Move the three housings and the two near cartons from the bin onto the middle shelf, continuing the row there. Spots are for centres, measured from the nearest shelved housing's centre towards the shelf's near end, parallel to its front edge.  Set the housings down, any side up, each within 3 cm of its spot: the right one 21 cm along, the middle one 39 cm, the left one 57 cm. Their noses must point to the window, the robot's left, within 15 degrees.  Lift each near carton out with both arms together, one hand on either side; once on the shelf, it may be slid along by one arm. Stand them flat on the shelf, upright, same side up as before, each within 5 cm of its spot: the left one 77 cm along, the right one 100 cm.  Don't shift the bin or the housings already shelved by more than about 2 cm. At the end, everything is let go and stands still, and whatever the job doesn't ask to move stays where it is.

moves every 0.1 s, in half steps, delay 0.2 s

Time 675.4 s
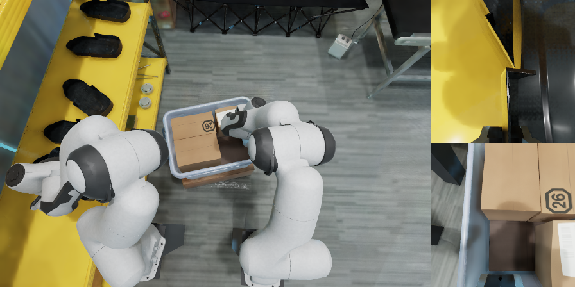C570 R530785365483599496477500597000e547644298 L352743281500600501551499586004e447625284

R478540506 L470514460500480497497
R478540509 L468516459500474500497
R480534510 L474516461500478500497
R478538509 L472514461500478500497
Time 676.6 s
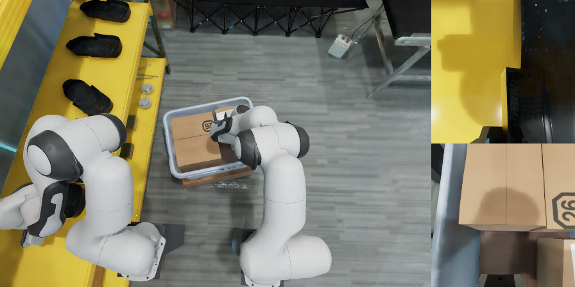C570 R516807368483598496477500597000e539665306 L335752255500600501502499600004e419632295

R468560509 L480564493
R469556512 L482564504
R469554512 L484564501
R482534507 L490556500
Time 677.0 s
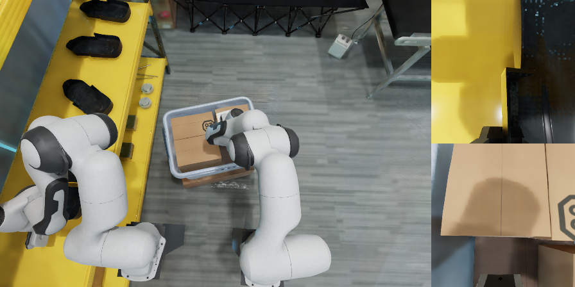C570 R510818369483598496477500597000e535674308 L331764253500600500500500600004e410640299

R496512505 L494550501
R505496504 L499526502500500500526
L500510500500500500526
L498500499500500500521
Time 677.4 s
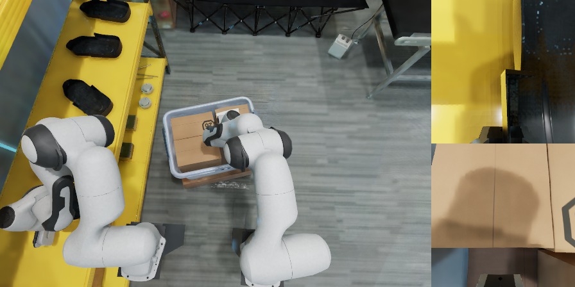C570 R507822370483599497478500597000e533680308 L330773253500600500500500600008e404647303

hold
hold
hold
hold
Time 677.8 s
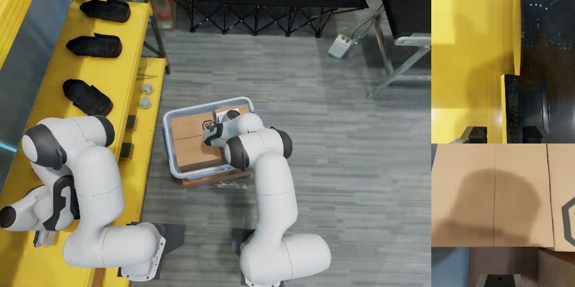C570 R507822370483599496478500597000e533679308 L330773253500600500500500600027e404647302

hold
L502470501
L502440501
L505418504
L508448503
L517462520
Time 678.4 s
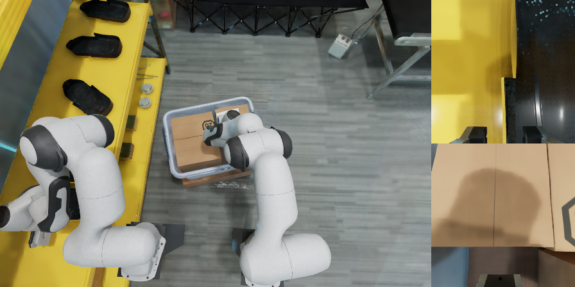C570 R507822370483599496477500597000e533680308 L330763253499600501500499600027e408642300

L525462536
L533446550
L524464528
L521470526
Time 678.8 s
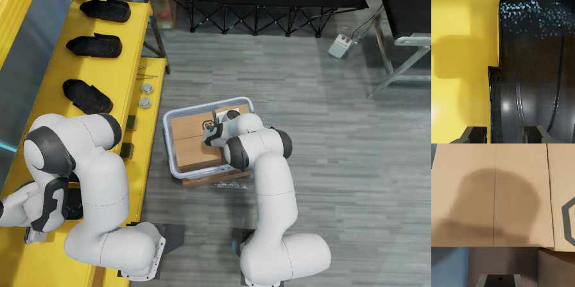C570 R507822370483599496478500597000e533680308 L334755260500600501500499600027e418634297

L525466536
L536454555
L529470534
L526476529e558504493
